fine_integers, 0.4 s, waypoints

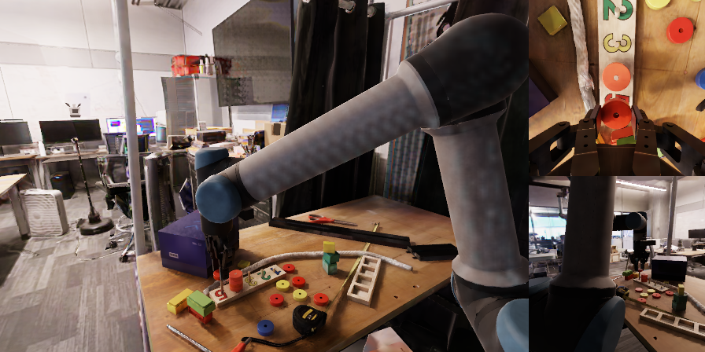R 560 160 86, 0 0 -100, -99 16 0, 33. Camera 48 473 471, 71 -66 -24, -68 -73 -3
56044,15996,8574,20350,-23865,-6,3348

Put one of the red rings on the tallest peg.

56040,15871,8089,20336,-23847,-6,44
